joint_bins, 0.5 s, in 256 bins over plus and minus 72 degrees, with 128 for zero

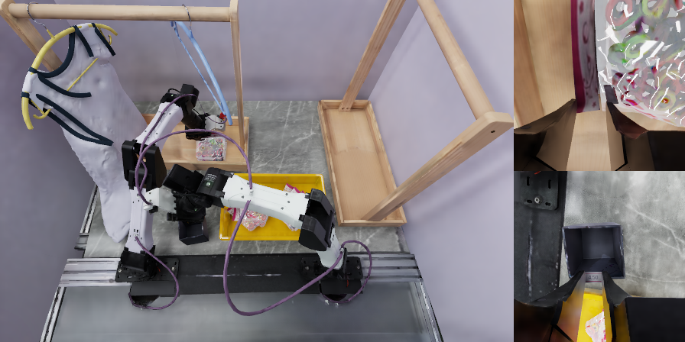R joints 70 115 109 -54 -16 -24, 127 153 171, -11 56 -82, 99 16 -2, 19. L joints -14 141 130 -65 15 76, 520 179 58, 19 -30 -93, -98 -1 -19, 32. Camera -123 -39 936, 47 -2 -88, -1 -100 1

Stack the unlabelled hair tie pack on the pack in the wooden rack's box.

128 128 128 128 128 128 23 128 128 129 127 128 128 57
